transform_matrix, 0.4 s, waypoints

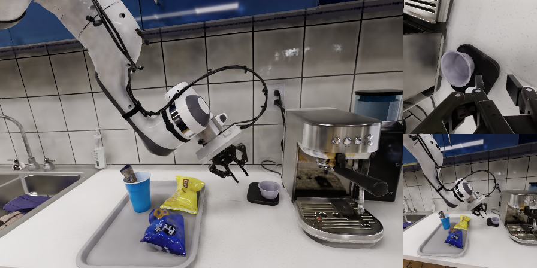R 589 -317 112, 16 -51 -85, -28 80 -53, 34. Camera -3 -337 414, 94 22 -25, 21 -97 -7
matrix: -0.948 -0.278 0.156 0.589 -0.318 0.799 -0.510 -0.317 0.017 -0.533 -0.846 0.112; gripper: 0.034

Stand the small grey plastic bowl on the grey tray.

matrix: -0.935 -0.307 0.178 0.622 -0.355 0.786 -0.507 -0.347 0.016 -0.537 -0.844 0.105
